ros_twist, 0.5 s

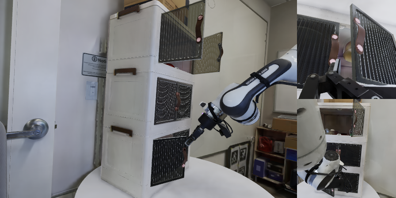R 676 -31 227, 50 33 -80, -55 83 0, 88. Camera 154 571 440, 82 -57 -2, -57 -82 6

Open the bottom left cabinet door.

twist: {linear: {x: 0.017, y: 0.057, z: -0.002}, angular: {x: 0.00, y: 0.00, z: 0.00}}
gripper: {position: 0.088}
